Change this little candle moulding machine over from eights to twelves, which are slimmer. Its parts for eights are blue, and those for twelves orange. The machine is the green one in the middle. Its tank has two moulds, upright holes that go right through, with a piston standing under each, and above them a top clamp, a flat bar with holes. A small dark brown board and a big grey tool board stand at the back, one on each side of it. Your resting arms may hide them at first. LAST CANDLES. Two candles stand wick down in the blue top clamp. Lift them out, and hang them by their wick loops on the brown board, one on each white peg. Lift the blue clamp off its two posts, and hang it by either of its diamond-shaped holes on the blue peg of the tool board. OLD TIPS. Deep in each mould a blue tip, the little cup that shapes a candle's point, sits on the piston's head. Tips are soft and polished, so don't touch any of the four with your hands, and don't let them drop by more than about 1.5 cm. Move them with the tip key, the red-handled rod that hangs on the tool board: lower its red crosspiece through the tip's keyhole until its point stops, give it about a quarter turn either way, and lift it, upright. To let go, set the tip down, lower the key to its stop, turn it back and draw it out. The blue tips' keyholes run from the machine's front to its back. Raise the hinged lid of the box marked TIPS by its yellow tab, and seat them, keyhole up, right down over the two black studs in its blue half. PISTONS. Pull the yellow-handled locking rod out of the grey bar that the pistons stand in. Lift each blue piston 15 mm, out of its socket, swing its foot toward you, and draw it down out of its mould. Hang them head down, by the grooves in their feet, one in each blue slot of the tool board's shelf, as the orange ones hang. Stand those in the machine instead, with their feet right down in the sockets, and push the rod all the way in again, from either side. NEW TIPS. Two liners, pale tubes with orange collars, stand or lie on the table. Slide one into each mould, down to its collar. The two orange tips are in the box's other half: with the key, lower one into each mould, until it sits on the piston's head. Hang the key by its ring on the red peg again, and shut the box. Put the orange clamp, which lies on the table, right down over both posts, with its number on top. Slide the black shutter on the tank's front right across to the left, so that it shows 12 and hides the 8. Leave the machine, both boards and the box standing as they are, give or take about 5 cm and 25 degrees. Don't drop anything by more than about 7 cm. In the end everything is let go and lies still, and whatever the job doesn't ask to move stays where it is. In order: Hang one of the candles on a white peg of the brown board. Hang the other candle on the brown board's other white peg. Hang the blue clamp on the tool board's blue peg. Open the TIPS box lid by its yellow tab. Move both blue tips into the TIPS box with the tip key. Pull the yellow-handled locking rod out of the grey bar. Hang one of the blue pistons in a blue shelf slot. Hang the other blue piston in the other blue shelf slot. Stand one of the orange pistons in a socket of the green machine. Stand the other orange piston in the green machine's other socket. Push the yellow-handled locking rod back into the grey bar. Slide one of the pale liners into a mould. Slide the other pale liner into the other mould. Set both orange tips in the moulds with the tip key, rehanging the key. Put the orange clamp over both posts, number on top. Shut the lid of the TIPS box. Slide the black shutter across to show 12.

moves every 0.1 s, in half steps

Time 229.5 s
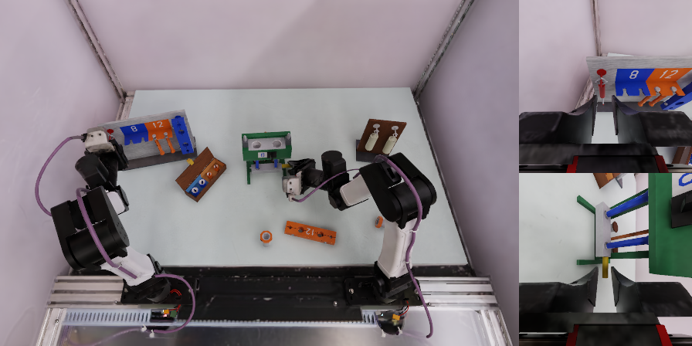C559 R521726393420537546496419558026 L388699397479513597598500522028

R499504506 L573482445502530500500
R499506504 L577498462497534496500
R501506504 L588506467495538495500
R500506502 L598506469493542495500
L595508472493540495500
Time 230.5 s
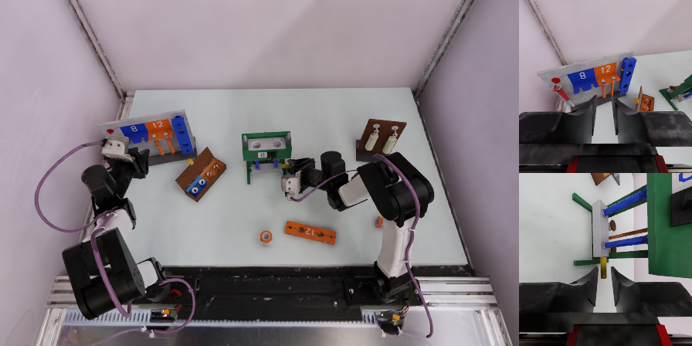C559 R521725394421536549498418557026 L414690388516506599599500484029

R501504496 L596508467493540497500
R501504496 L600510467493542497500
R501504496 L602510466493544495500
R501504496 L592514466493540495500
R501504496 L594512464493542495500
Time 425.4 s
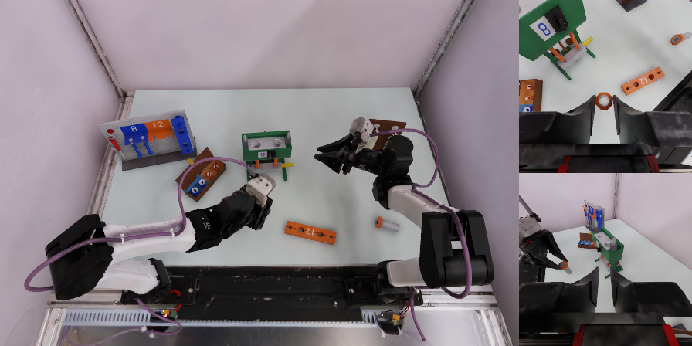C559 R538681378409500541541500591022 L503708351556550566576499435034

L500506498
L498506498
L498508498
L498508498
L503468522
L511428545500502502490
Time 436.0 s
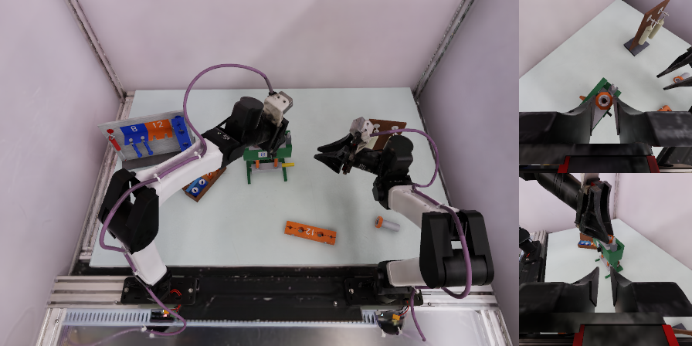C559 R538681378409500541541500591022 L514685395563548561570500428034

L502530502
L502528502
L502528502
L502528502
L502526502
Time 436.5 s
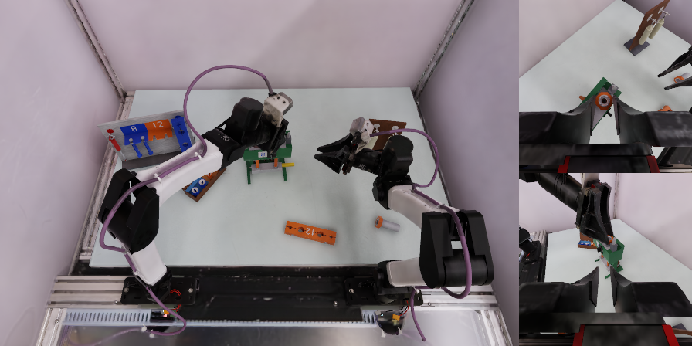C559 R538681378409500541541500591022 L514685395563548561570500428034

L502524502
L502524502
L502522502
L502520500
L502516500
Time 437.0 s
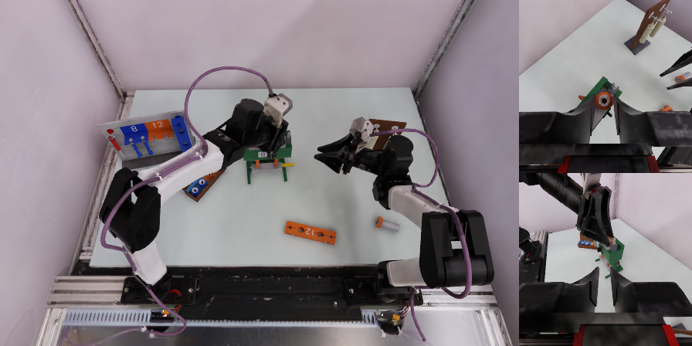C559 R538681378409500541541500591022 L514687395563549561570500428034

L502514500
L502510500
L502508500
L502506500
L502506500
L502506500
L502506500
L502506500
L502506500
L502506500
L502506500
L502504500
L502504500
L502504500
L502504500
L502504500
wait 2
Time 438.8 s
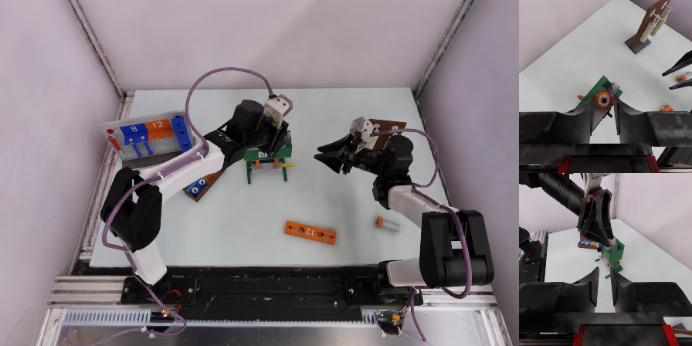C559 R538681378409500541541500591022 L514688396562549561570500428034

R517510504495512493534 L502502500500502500514
R535518505489524483534 L502502500500502500506
R552530498484534474525 L502502500500502500505
R561536491481538466500 L498490502
R565548478478536461500 L495478497
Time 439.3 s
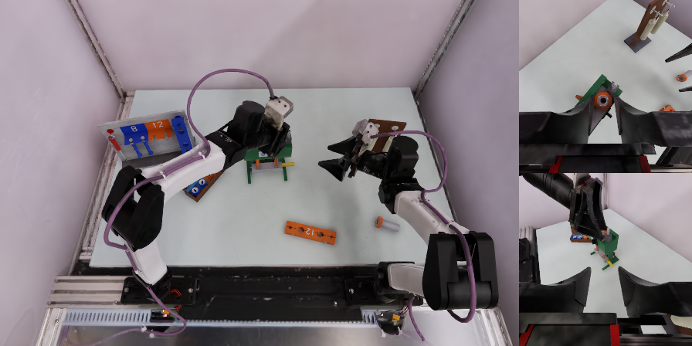C559 R543683377415510551551500586056 L514689396563550560569499428039

R568562470473534456500 L493466493
R568562453471526454500 L488452486502498500500
R564556442472518452500 L481440481
R551540448478512461500 L479436479
R548542444476506461500 L467418471504498497500
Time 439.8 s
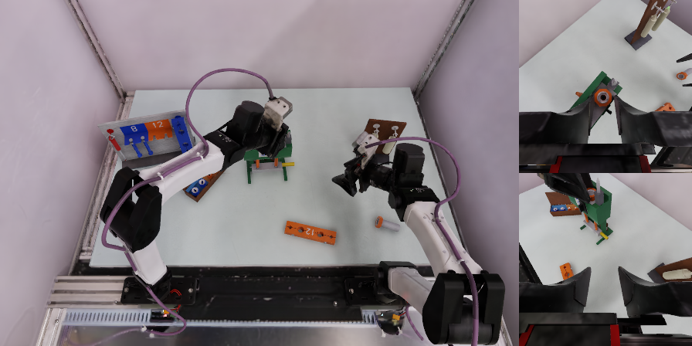C559 R555694369430540560564498577056 L513690394561553559570499428039

R552546440473504457500 L462400465507500493500
R552542444475504457500 L443388458516504483500
R549536446477502457500 L429378458526508472500
R544528453480500463500 L427382460529512467500
R541526462480498463500 L434384465536516460500
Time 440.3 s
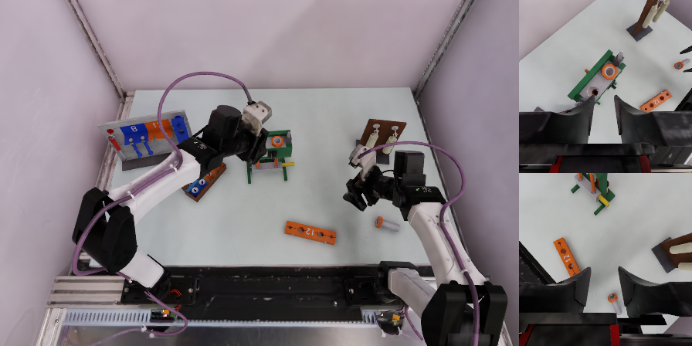C559 R563703360443563553565495576056 L498685386562552559570498429039

R539524466480496463500 L445386468542520455500
R536522470482496464500 L448398465544522457500
R535524475481496466500 L448412465546524457500
R533522477481494466500 L455418466550526456500
R532520481481492466500 L454434462550528456500
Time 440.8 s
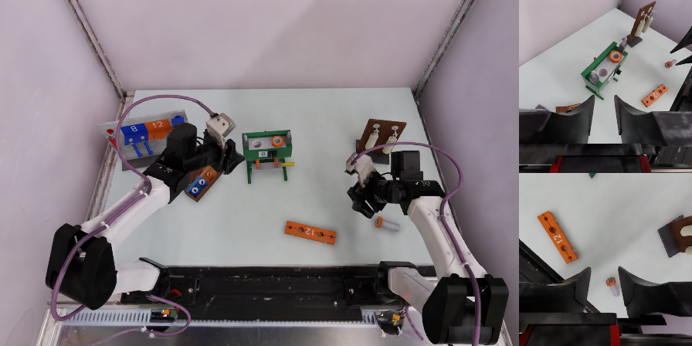C559 R569708355456578545564492577056 L485685381571536561567493426039

R530518483483490466500 L454442462550528458500
R528516486483490466500 L456442462553528460500
R528514486483490468500 L456442462555528461500
R523504491488492475500 L477430469550526468500
R529504490486488472500 L498416476543522477500
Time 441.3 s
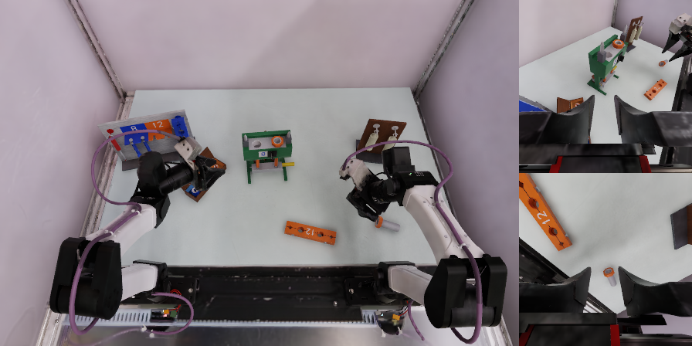C559 R574714352470590532558490581056 L471692375579514560561491421039

R532504485481484466500 L516410485538520484500
R536506484474478461500 L517422489529516490500
R539508480471474458500 L513438490523512491500
R543504477469472456500 L511448490517508493500
R545498477469472456500 L509450493515508494500
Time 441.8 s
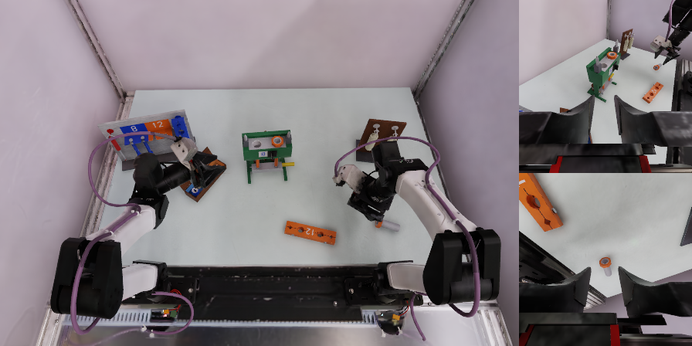C559 R580717350487598515546492588056 L472687375582505556557496418039

R547502477469470458500 L507458493514506496500
R545508477470470460500 L505462495512504496500
R535506479477476469500 L502470500510502499500
R524508484485484480500 L500480502
R513508492492490489500 L501490504
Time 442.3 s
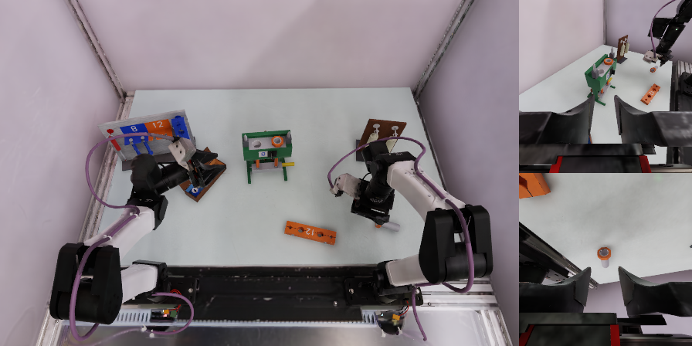C559 R586720348503600501534498594056 L473683373584501554554499416039

R509512493495494493500 L499492506
R507518491493494495500 L499494506
R504522489493496495500 L499498504
R504524485493496495500
R504524485493496497500 L498506502
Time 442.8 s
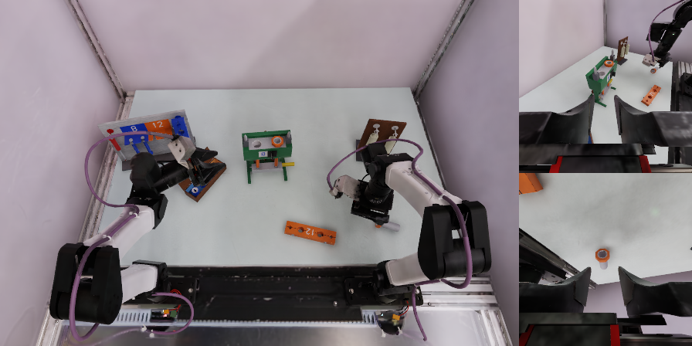C559 R587723348505600501532497595056 L473681374584500554554501416039

R504520487493496497500 L498506502
R502514488493496497500 L498506502
R502508488493498497500 L498504502
R504506485495498497500 L498504502
R504506483493498497500
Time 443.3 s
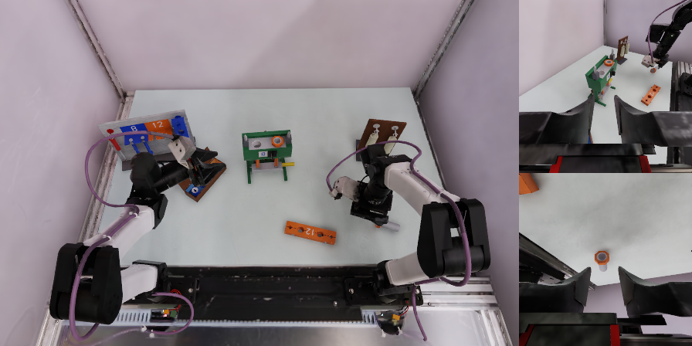C559 R587724349505600501532497595056 L473682374584501554554500416039

R504506483493498497500
R502502486493498497500
R500500490
R500500490
R500500490
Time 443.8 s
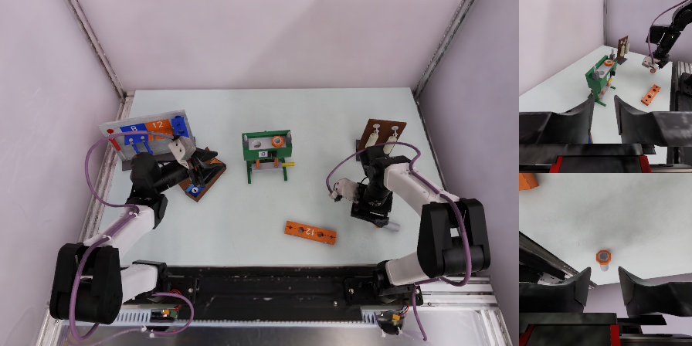C559 R587725348506600500531498595056 L473682374584501554554500416039

R501500492
R499500496
hold
hold
hold
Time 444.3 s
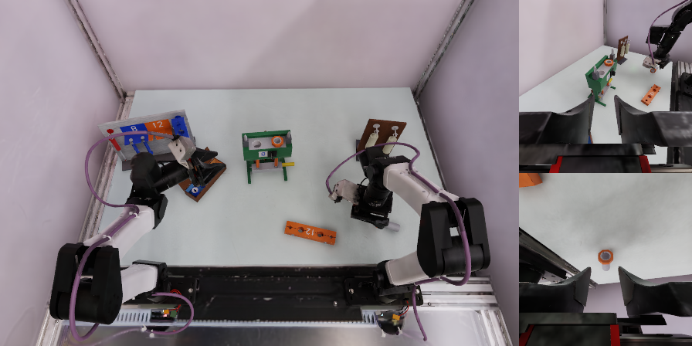C559 R587725347507600498531500595056 L473682374584501554554500416039

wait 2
R501514504
R501524504502500502500
R501526504
R501528508
R500522514506500501500
R500524514508500501500
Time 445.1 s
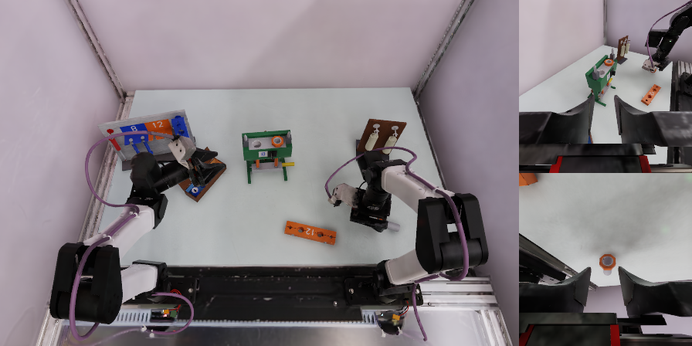C559 R587729346507600496530502595056 L473682374584501554554500416039

R500518512506500501500
R500516512506500501500
R500516514506502501500
R502520512506502501500
R501520510
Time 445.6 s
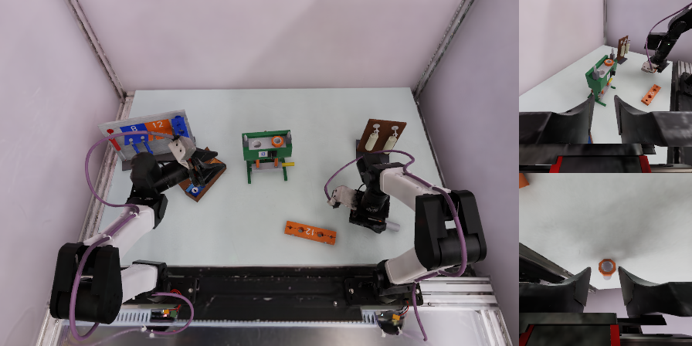C559 R587732346507600497530501595056 L473682374584501554554500416039

R501514510
R502506512506502501500
R502504512506502501500
R501502510
R501502508
